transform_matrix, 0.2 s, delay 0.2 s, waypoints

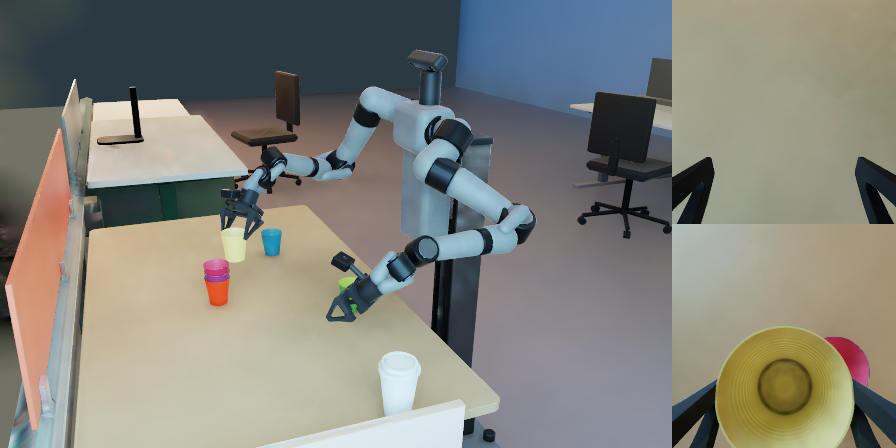R 589 -89 228, 45 44 -77, 70 -71 1, 76. L 410 340 171, 53 -53 -67, -71 -71 0, 89. Base. Camera 818 1576 863, -29 -89 -34, -95 31 0
right matrix: 0.547 0.704 0.454 0.589 0.548 -0.710 0.442 -0.089 0.633 0.006 -0.774 0.228; gripper: 0.076
left matrix: 0.474 -0.706 0.526 0.410 -0.469 -0.708 -0.528 0.340 0.745 0.004 -0.667 0.171; gripper: 0.089
base: 0.000 0.000 0.000

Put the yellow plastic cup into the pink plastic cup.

right matrix: 0.551 0.710 0.439 0.645 0.549 -0.704 0.451 -0.122 0.629 -0.007 -0.777 0.228; gripper: 0.069
left matrix: 0.473 -0.705 0.528 0.410 -0.467 -0.709 -0.528 0.340 0.747 0.004 -0.665 0.171
